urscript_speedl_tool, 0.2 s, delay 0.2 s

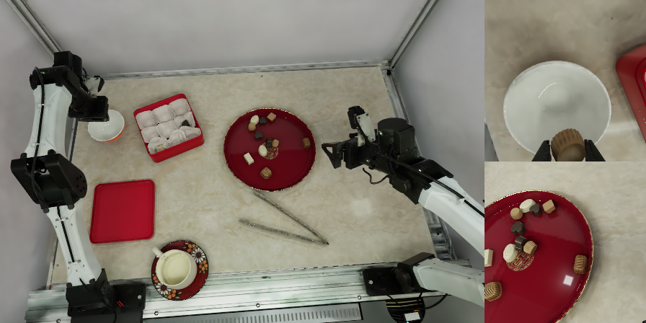R 262 744 378, -44 63 63, 89 20 42, 90. L -435 817 500, 2 98 18, 100 -2 -2, 24. Camera 927, 0 92 40, 100 0 0

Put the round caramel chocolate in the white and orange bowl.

speedl(in_tool([0.000, 0.000, 0.000, 0.00, 0.00, 0.00]), a=5) # right
rq_move(0) # right
speedl(in_tool([-0.010, 0.000, 0.058, 0.02, 0.01, 0.00]), a=5) # left
rq_move(199) # left
